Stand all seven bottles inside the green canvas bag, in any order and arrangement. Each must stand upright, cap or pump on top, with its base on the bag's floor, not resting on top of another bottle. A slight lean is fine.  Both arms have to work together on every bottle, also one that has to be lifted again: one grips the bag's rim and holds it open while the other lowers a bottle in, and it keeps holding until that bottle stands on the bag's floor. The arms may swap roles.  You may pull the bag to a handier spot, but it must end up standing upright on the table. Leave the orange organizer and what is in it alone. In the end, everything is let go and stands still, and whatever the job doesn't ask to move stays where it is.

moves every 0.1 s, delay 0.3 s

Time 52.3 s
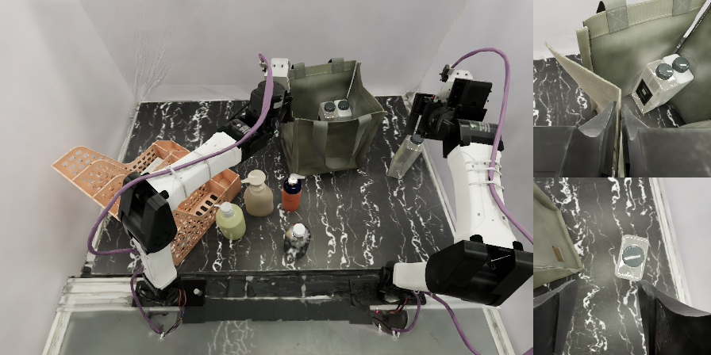C559 R602646379518558579598500478061 L513639397532522592594484471003

R510516506497507502500
R507516504496506502500
R506518502495505502500
R505518502494505502500
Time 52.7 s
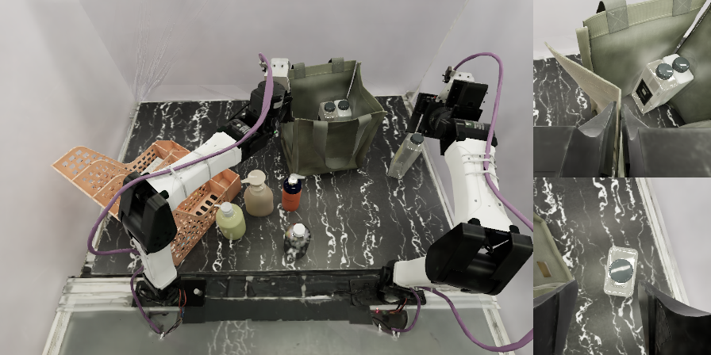C559 R607650383523557579596500473061 L513639397532522592594484471003

R505519501494504502500
R504517501494504502500
R502511499496503502500
R501504497
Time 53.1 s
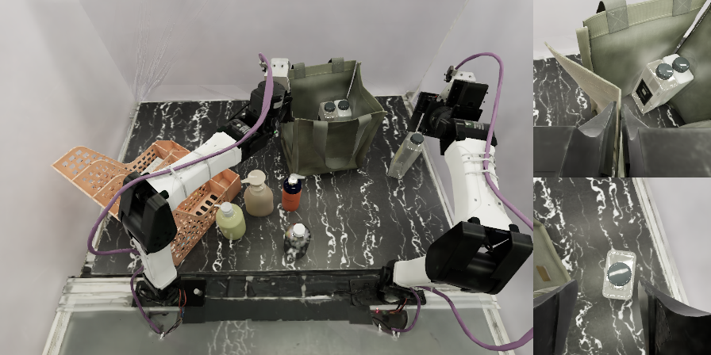C559 R608651384524557579596500471061 L513639397532522592594484471003

R500501497
R499500497
R499499498
R499498499
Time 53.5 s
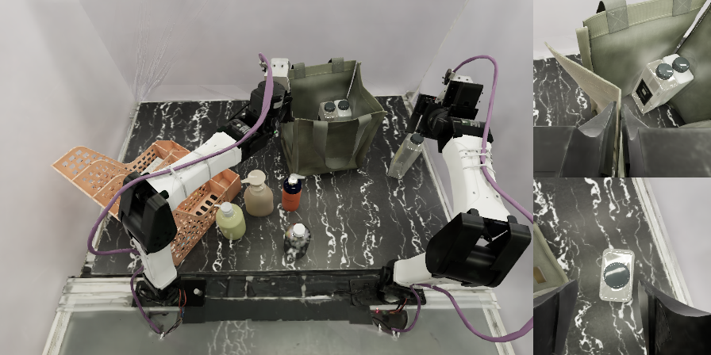C559 R609654384526560576595500468061 L513639397532522592594484471003

R499497500
R500497501
R500496501
R500496501
